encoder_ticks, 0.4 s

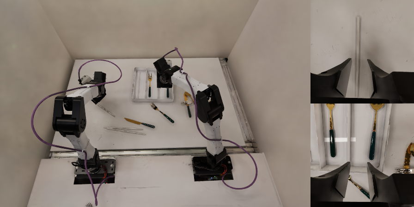R joints 31 122 103 -41 16 27, 448 -68 113, 56 2 -83, 0 -100 -2, 35. L joints -5 103 65 -28 -32 -52, 389 343 69, 39 50 -78, 80 -60 2, 30. Camera -186 10 954, 52 -2 -86, -3 -100 1
2406,3436,3217,1585,2233,2358,35,1996,3224,2790,1726,1686,1461,30

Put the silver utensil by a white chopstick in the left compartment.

2323,3301,2999,1688,2134,2199,36,1999,3217,2766,1734,1706,1478,30
